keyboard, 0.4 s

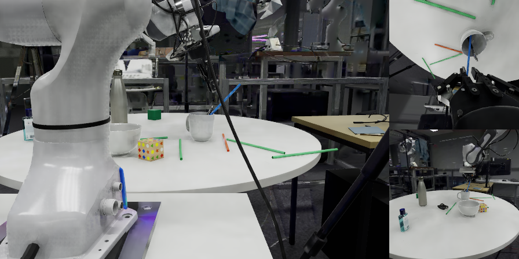R 65 72 1125, 37 92 11, -27 -1 96, 25. Camera 262, 0 19 98, 100 0 0

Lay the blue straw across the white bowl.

> d3 f6 w6 e1
